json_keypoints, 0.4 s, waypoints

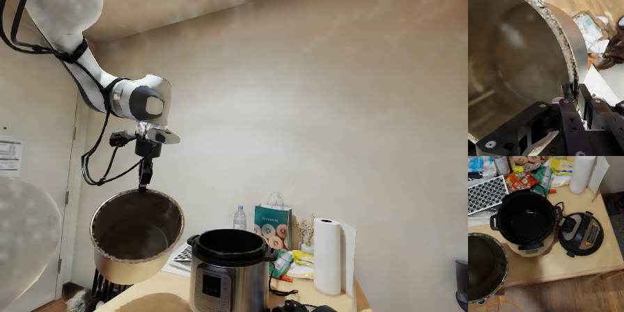R 434 208 415, 17 28 -95, 57 76 32, 12. Camera -31 -299 487, 92 38 8, 37 -93 4
{"arm": {"points": [414.5, 174.6, 528.4, 425.2, 195.6, 409.7, 443.5, 219.9, 419.9]}}

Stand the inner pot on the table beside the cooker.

{"arm": {"points": [418.8, 188.3, 368.2, 434.8, 211.3, 251.1, 445.8, 226.9, 257.4]}}
